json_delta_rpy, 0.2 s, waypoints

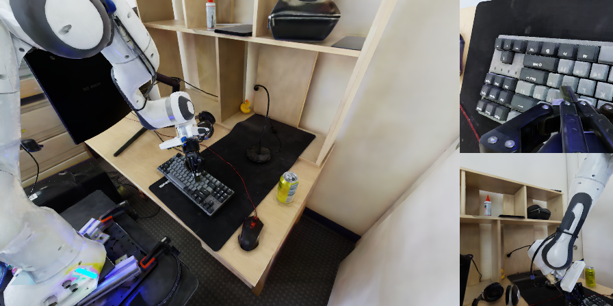R 431 -61 48, -38 -51 -77, -9 85 -52, 0. Camera 94 -467 628, 61 44 -65, 58 -81 -1

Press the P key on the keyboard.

{"arm": {"position": {"x": -3.5, "y": 3.2, "z": 14.1}, "rotation": {"roll": 0.0, "pitch": 0.2, "yaw": 0.0}}}
